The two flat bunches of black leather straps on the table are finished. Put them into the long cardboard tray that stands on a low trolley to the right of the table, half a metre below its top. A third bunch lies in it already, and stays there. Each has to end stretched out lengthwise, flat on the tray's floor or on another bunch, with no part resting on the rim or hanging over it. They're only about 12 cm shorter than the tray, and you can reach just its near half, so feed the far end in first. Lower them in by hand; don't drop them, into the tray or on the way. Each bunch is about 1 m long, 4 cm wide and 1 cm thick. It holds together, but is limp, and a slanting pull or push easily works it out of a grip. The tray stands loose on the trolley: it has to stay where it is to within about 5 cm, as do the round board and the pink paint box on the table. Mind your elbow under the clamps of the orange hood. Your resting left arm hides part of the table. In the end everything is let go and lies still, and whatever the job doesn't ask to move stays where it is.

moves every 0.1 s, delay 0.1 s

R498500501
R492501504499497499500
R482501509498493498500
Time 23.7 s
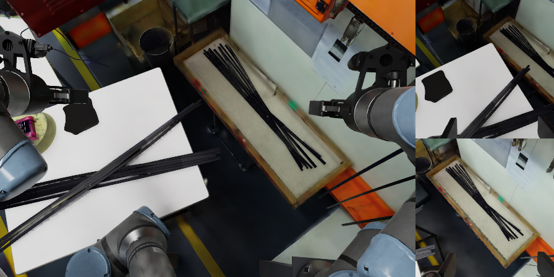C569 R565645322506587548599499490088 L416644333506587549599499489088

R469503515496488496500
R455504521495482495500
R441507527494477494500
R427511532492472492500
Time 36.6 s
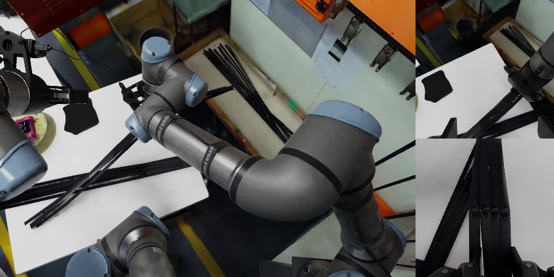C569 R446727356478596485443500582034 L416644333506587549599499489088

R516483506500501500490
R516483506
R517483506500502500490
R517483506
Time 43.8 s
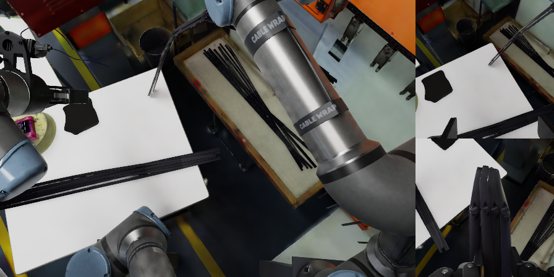C569 R506653394470595511535500594034 L416644333506587549599499489088

R505488514500518500490
R504489513501517500490
R503492510501513500490
R501495507501509500490
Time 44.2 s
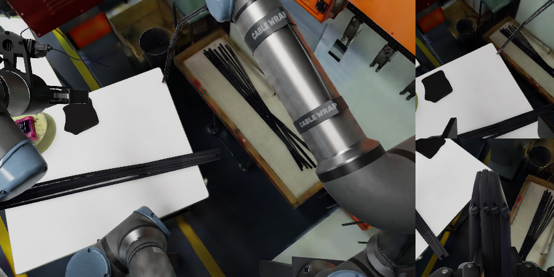C569 R508650397472595515548500587034 L416644333506587549599499489088

R500497504500505500490
R499499502
R499499502
hold
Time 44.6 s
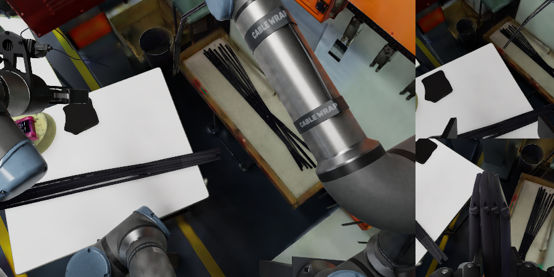C569 R508649398473595517553500585034 L416644333506587549599499489088

hold
hold
hold
hold
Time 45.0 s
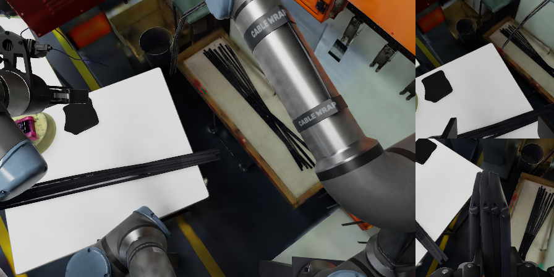C569 R508649398473595517554500584034 L416644333506587549599499489088

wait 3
R499506506500501500490
R496524524500504500490
R493551551500508500490
R492585580500513500490
R494576571500512500490
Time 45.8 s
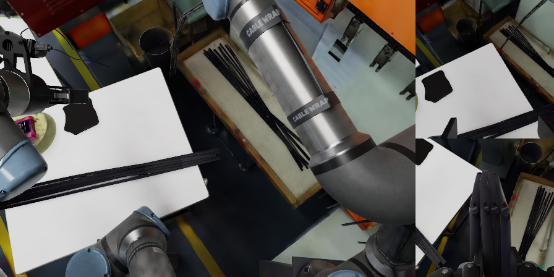C569 R507654403473595518556500583034 L416644333506587549599499489088

R496604588500515500490
R499581567500512500490
R502613582500515500490
R503589563500512500490
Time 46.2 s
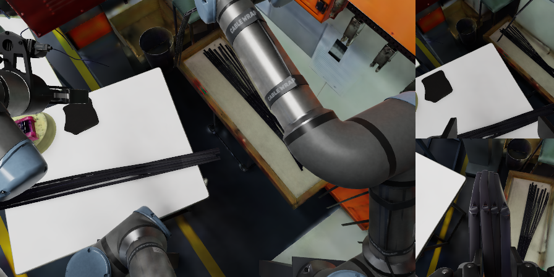C569 R505676422476595520565500576034 L416644333506587549599499489088

R509624577500516500490
R508598558500513500490
R515631568500516500490
R513603550500513500490
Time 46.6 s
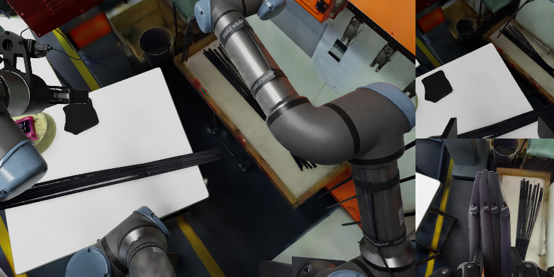C569 R506701439478595523573500569034 L416644333506587549599499489088

R520631556501516500490
R517602541501512500490
R524624543501514500490
R519594530500511500490
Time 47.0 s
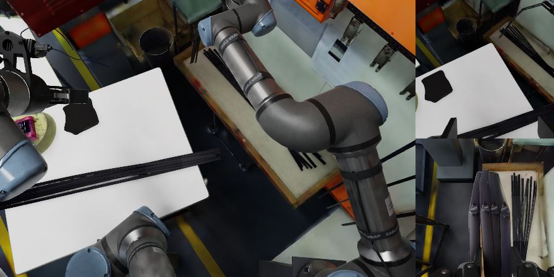C569 R510729452481595526580500560034 L416644333506587549599499489088

R524607529500512500490
R525605525500512501490
R523592520500510501490
R518567514501508501490
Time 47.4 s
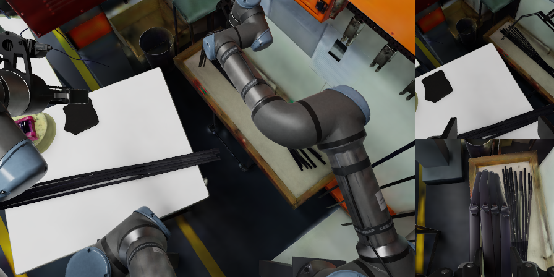C569 R515755459484595527586500552034 L416644333506587549599499489088

R512542508501505500490
R507522504500503500490
R504511502
R503505501
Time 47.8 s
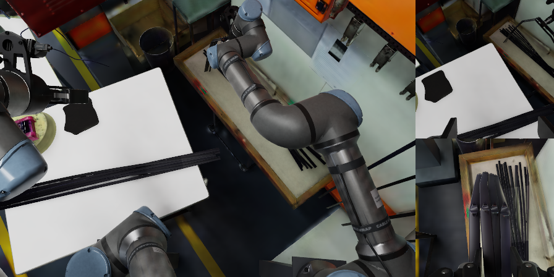C569 R518767461485595528588500548034 L416644333506587549599499489088

R503502501
R502501501
hold
hold
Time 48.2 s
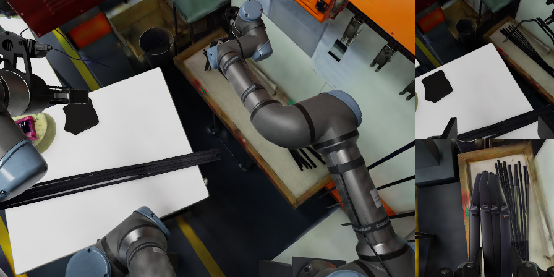C569 R518768461485595528588500547034 L416644333506587549599499489088

hold
hold
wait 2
R502504498
R510515493
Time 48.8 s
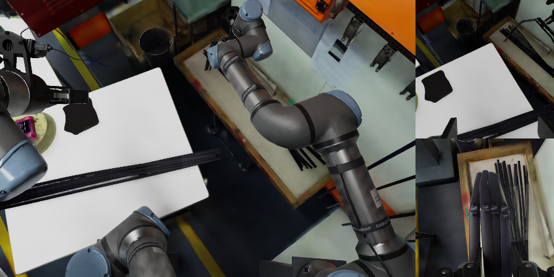C569 R519768462485595528588500547034 L416644333506587549599499489088

R521532485500499499490
R536549474499498499490
R549563461499497499490
R560576447498497498490
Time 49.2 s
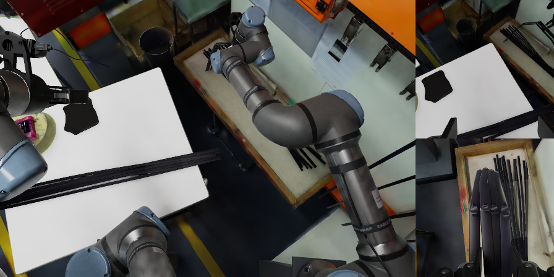C569 R523776458485595528588500547034 L416644333506587549599499489088

R569583432497496498490
R555564443498497499490
R557562433498497499490
R558558425498497499490
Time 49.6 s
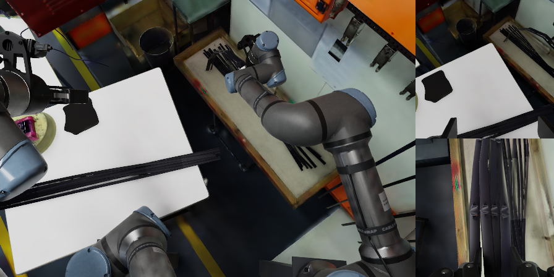C569 R538794445486596525587500550034 L416644333506587549599499489088

R560556416498497499490
R559551413498497499490
R551541420498497499490
R539529437
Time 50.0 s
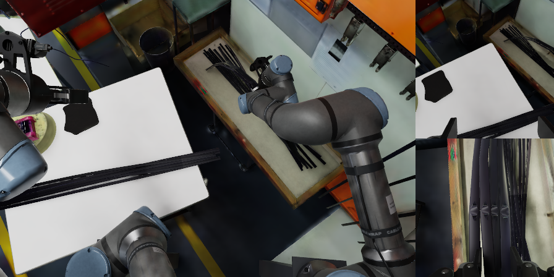C569 R551808426486596523586500552034 L416644333506587549599499489088

R525517458
R514508475
R507503487
R503500494
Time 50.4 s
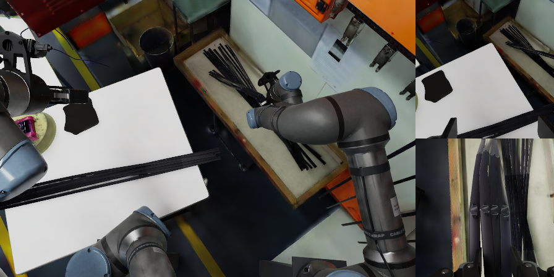C569 R559814414486597522585500553034 L416644333506587549599499489088

R501498498
R501498500
R500498500
R500498501
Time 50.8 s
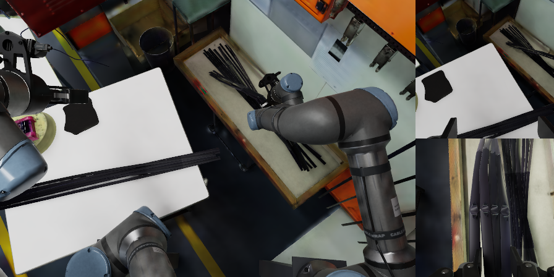C569 R559814413486597522585500553034 L416644333506587549599499489088

hold
hold
hold
R500504502
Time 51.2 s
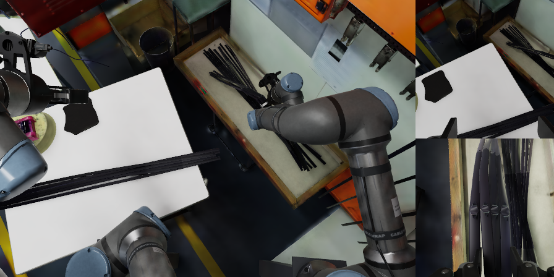C569 R559814413486597522585500553034 L416644333506587549599499489088

R499515508
R499531516500499500490
R499553524501499501490
R500575530501498501490
R501594533501498501490
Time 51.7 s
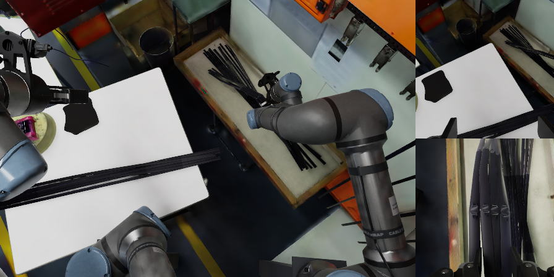C569 R559820417486596522584500554034 L416644333506587549599499489088

R503610531501497501490
R505623525502497502490
R508630517502497502490
R507603508502497501490
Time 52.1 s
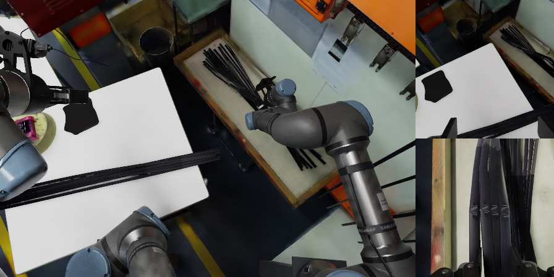C569 R559843425484596524583500555034 L416644333506587549599499489088

R509603500501497501490
R511602491501497501490
R512605484501497501490
R513603477502498501490
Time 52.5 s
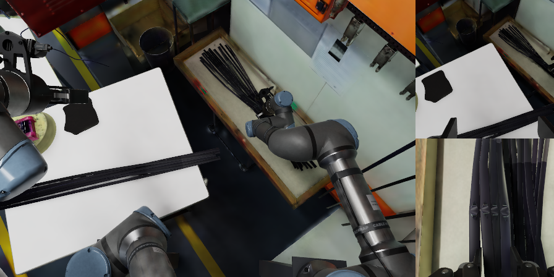C569 R561869426483595525582500558034 L416644333506587549599499489088

R513593473
R512577473501498501490
R510558476
R507538482
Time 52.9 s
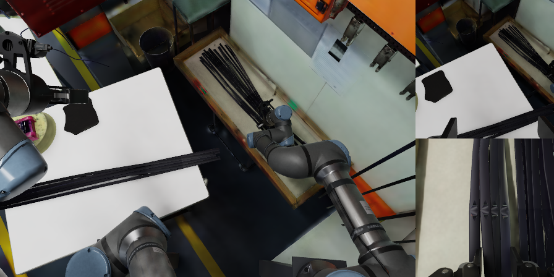C569 R564891422481595526581500559034 L416644333506587549599499489088

R504523488
R502514492
R501508495
R501506496
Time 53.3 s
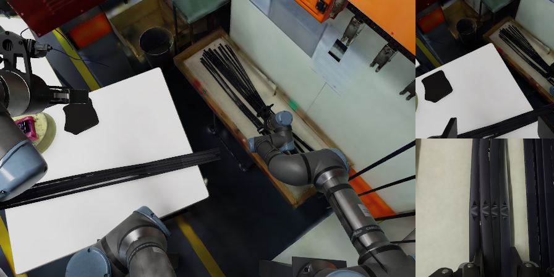C569 R565897419481595526580500560034 L416644333506587549599499489088

R501505496
R501504497
R501503497
R500501499
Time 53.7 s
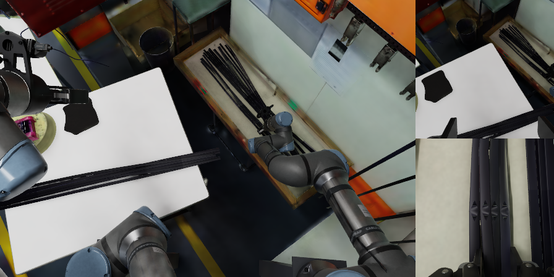C569 R565898418481595526580500560034 L416644333506587549599499489088

hold
hold
hold
R500499500501500500540 L506499499500502501500
R500499500501500500540 L511498497499504503500
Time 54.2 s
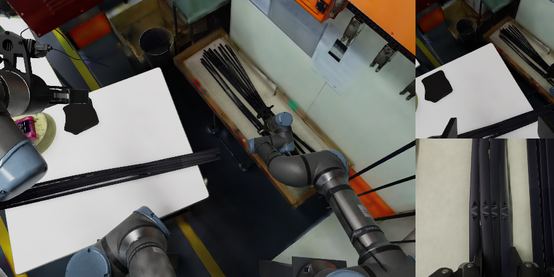C569 R566898418481595526580500560034 L417644333506587549599499489088

R500499500501500500540 L517496496499506504500
R500498501500500500540 L520495495499507505500
R499497502500500500540 L521494495499507505500
R500497502500500500538 L522493495499508505500
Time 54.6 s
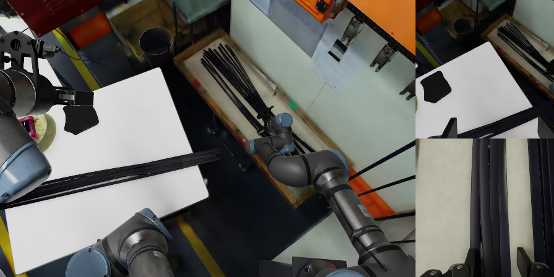C569 R566899417481595526580500560057 L420643332506588548599501485088

R500498501500500500524 L522493494499508505500
R500499501500500500514 L521493494499508505500
R500499500500500500514 L520493494499508505500
R500500500500500500507 L519493494499508505500
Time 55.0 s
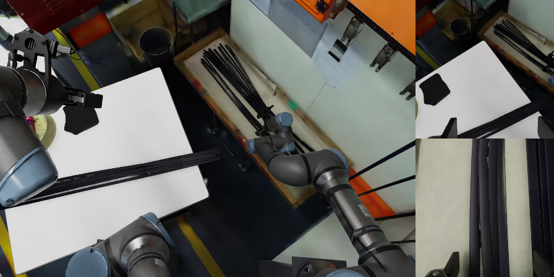C569 R566898418481595526580500560084 L425642331506588547598505478088

L518494494499507505500
L516494495499506505500
L514495495500506504500
L511496496500504503500
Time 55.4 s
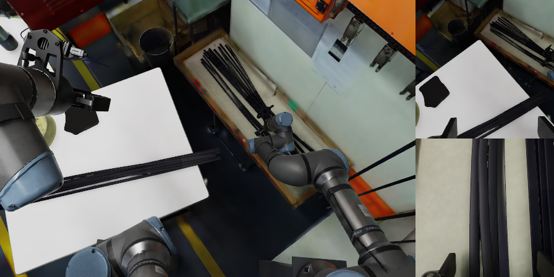C569 R566898418481595526580500560087 L430640329505589546596509473088

R500500500 L509496497500504503500
R500499500 L509496497500504502500
L508496497500504502500
L508496497500503502500
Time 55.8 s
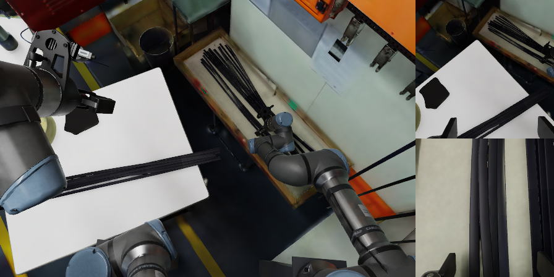C569 R566898418481595526580500560087 L432640329504589545594511469088

R500498500 L508497497500503502500
R500498500 L507497497500503502500
R500498500 L507497497500503502500
L506497498500502502500
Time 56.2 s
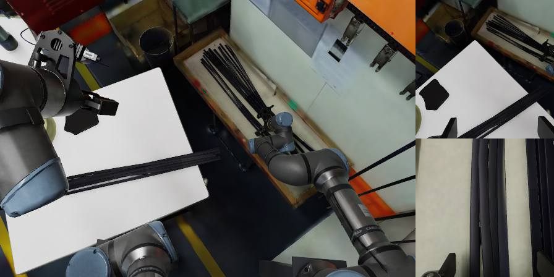C569 R566898418481595526580500560087 L434639328504589545593513467088

L505497498
L504497498500502502500
R500499500 L504497498
L504497499
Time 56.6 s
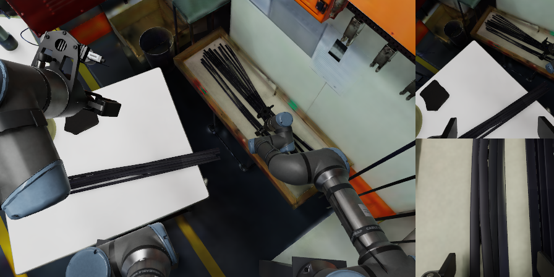C569 R566897418481595526580500560087 L435638327504589545593514465088

L504498499500502501500
L504498499
L503498499
L503498498500502501500
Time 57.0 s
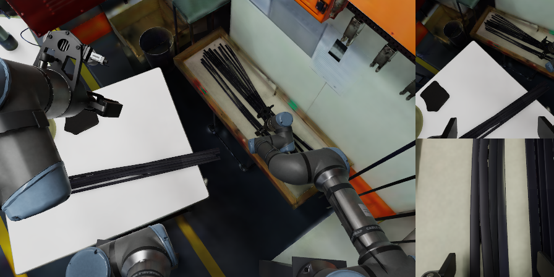C569 R566897418481595526580500560087 L436638327503589545592515464088

L503498498
R500499500 L503498498
L504498498500502502500
L503498499
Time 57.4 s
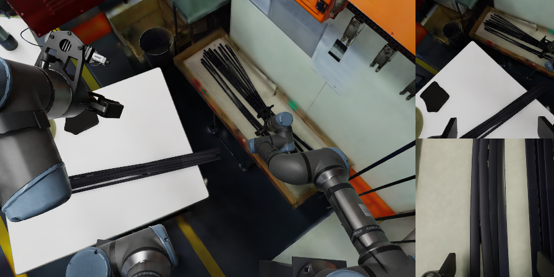C569 R566897418481595526580500560087 L437638327504589545592515463088

L503498499
L501499500
hold
hold
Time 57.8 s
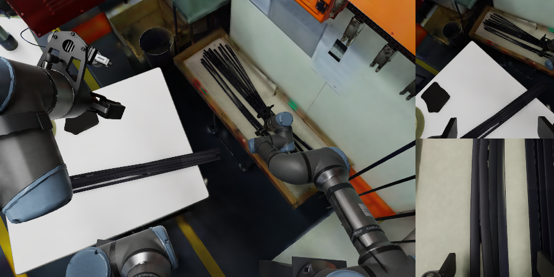C569 R566897418481595526580500560087 L438637326503589545591516462088

hold
R498497502
R493486507500498500500
R484470515500496500500
R473449524499493499500
R461427531499490499500
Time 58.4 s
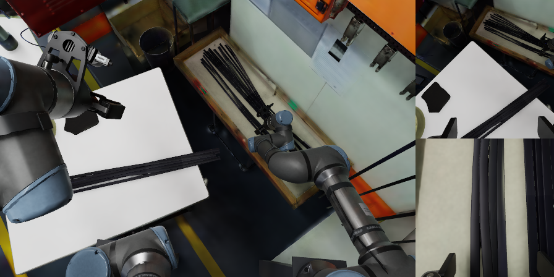C569 R564894419480595526580500561087 L438637326503589545591516462088

R451404535499487499500
R442383535499484498500
R453404525499487499500
R448390520499485498500
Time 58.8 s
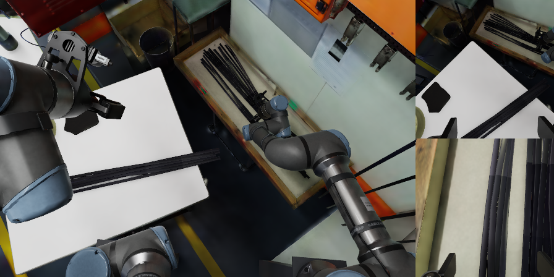C569 R554873428479595523573500568087 L438637326503589545591517462088

R443376512499484498500
R454399506499487499500
R449381498499485499500
R446368487498483499500
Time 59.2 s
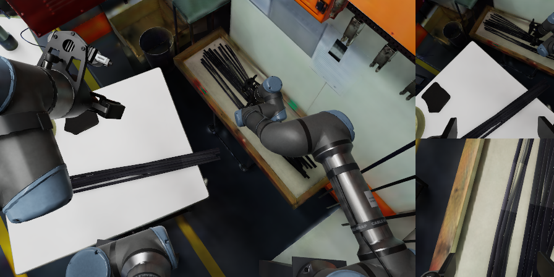C569 R543849432478595520566499576087 L438637326503589545591517462088

R457393486499486499500
R454379475499484499500
R455371463499483499500
R465397467499487499500
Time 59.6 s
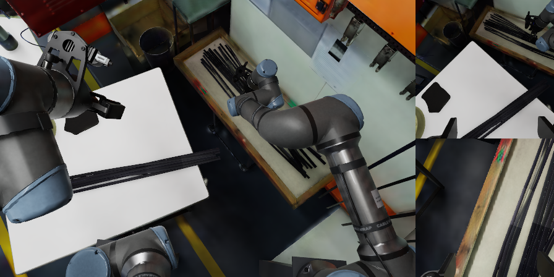C569 R530818429476596516554499584087 L438637326503589545591517462088

R465388456499485499500
R467387445499484499500
R475411454499487499500
R477408445499487499500
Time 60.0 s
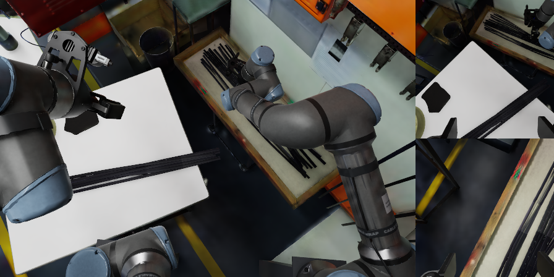C569 R522790420475596513544499590087 L438637326503589545591517462088

R481412440499487499500
R484413435499487499500
R487420435499487499500
R491434442499489499500
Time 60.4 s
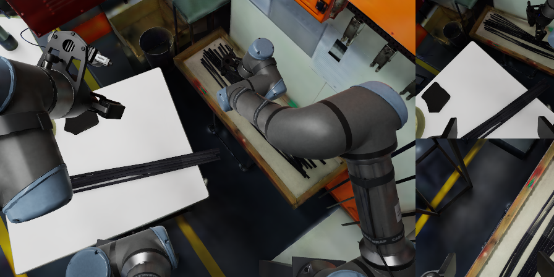C569 R517771408475596510535500594087 L438637326503589545591516462088

R494452454499491499500
R496470469499494500500
R498483482500496500500
R498492490
